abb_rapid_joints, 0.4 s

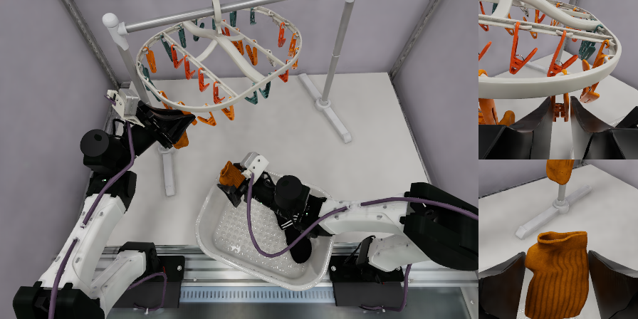R joints 65 82 32 49 11 -3, 211 66 196, 58 82 -3, 82 -58 4, 64. L joints -3 53 37 32 45 -24, 297 163 351, 65 -73 20, -76 -62 21, 17. Camera -113 10 856, 49 4 -87, 0 -100 -4
T_ROB_R: MoveAbsJ [64.8,82.4,31.5,49.1,10.7,-3.4], vmax, fine, tool0;
T_ROB_R: g_MoveTo 64.3;
T_ROB_L: MoveAbsJ [-2.9,53.3,37.2,32.3,44.6,-23.6], vmax, fine, tool0;
T_ROB_L: g_MoveTo 17.4;

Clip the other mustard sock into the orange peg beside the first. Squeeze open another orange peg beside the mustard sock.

T_ROB_R: MoveAbsJ [65.4,102.6,42.7,77.4,21.3,-8.7], vmax, fine, tool0;
T_ROB_R: g_MoveTo 42.5;
T_ROB_L: MoveAbsJ [-2.9,53.3,37.2,32.3,44.2,-23.6], vmax, fine, tool0;
T_ROB_L: g_MoveTo 0.0;
